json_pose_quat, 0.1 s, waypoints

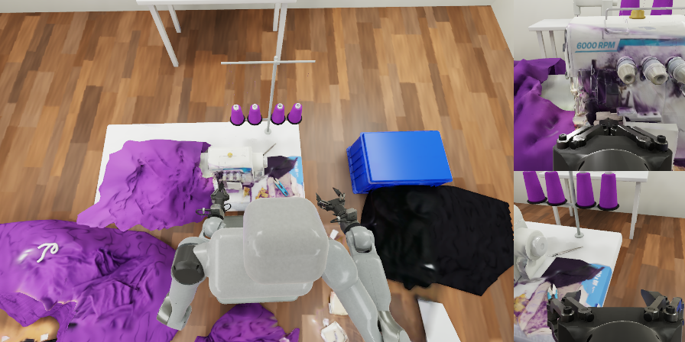R 289 -329 213, 77 22 -60, 27 -96 0, 89. L 381 178 103, 90 -5 -42, -5 -100 0, 0. Camera 11 18 1403, 31 -2 -95, -3 -100 1
{"right": {"position": [0.289, -0.329, 0.213], "rotation": [0.062, -0.885, -0.119, -0.445], "gripper": 0.089}, "left": {"position": [0.381, 0.178, 0.103], "rotation": [0.013, 0.844, -0.023, 0.536], "gripper": 0.000}}

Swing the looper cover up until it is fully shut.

{"left": {"position": [0.367, 0.177, 0.111], "rotation": [0.014, 0.844, -0.024, 0.536]}}
